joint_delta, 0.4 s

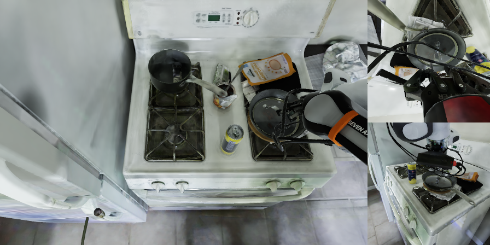R joints 30 -12 -37 -137 23 148 -60, 564 -34 145, 41 28 -87, -55 83 0, 42. Camera 192 325 833, 44 -3 -90, -6 -100 0

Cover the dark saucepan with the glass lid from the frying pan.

R525567482507611534404506
